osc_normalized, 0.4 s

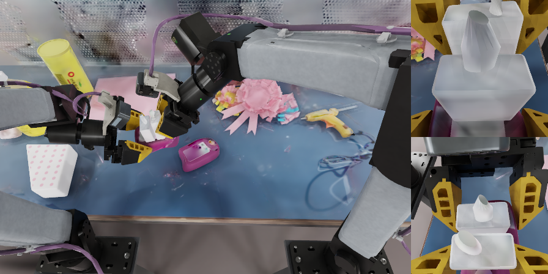R 236 115 182, -17 72 -67, 98 18 -5, 37. L 233 155 135, 17 -92 -34, -98 -18 0, 68. Camera -77 3 562, 59 3 -81, 2 -100 -2

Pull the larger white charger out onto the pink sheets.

[0.016, 0.018, 0.144, 0.090, -0.024, 0.005, 1.00, 0.001, 0.005, -0.018, 0.029, 0.009, -0.004, 0.41]
